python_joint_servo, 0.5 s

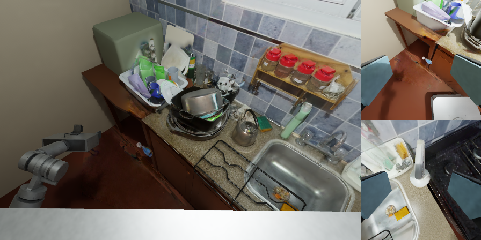R joints 75 -49 101 100 9 -79 -104, 186 -817 407, 16 -54 -82, -96 -28 0, 82. L joints -85 -88 113 -124 18 73 -20, 482 395 423, 75 0 -66, -1 -100 -1, 82. Torso joints 292. Base. Camera 72 0 1020, 64 1 -77, 1 -100 0
right.servo_j([1.303, -0.862, 1.756, 1.748, 0.148, -1.386, -1.818])
right.gripper.move(0.082)
left.servo_j([-1.478, -1.537, 1.964, -2.172, 0.309, 1.275, -0.348])
left.gripper.move(0.082)
torso.move(0.292)
base.move(0.000, 0.000, 0.000)

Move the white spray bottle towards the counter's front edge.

right.servo_j([1.364, -0.868, 1.730, 1.613, 0.133, -1.305, -1.828])
